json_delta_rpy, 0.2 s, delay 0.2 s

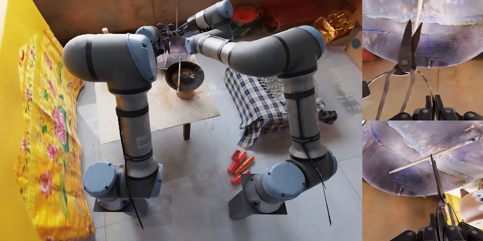R 781 75 175, 29 74 -61, -88 45 14, 8. L 769 175 180, 81 -3 -58, -8 99 -15, 8. Camera -182 25 918, 50 1 -87, 2 -100 -1

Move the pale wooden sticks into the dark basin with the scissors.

{"right": {"position": {"x": -0.1, "y": 0.1, "z": 6.3}, "grip": 0.00}, "left": {"position": {"x": -0.1, "y": -0.6, "z": 6.7}, "grip": 0.00}}
